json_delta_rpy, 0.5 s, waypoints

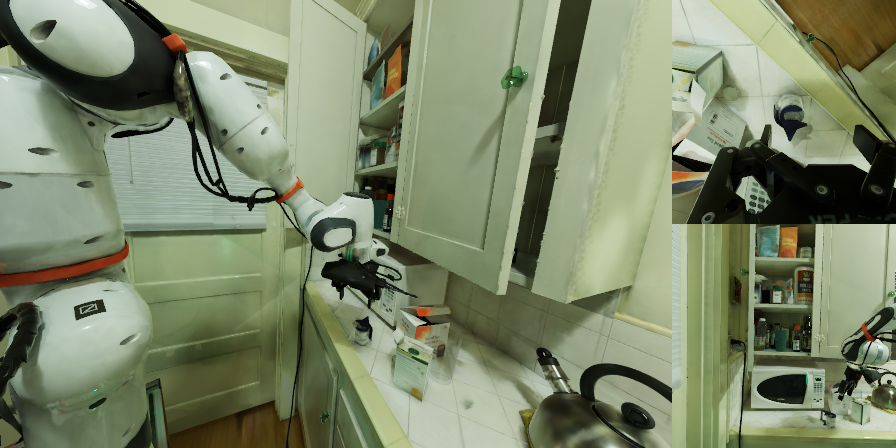R 521 -76 179, 25 12 -96, -34 94 3, 88. Camera 59 -418 496, 71 69 -13, 70 -71 7

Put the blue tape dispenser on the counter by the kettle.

{"arm": {"position": {"x": 39.6, "y": -3.0, "z": -50.0}, "rotation": {"roll": -1.0, "pitch": -0.8, "yaw": 2.4}}}
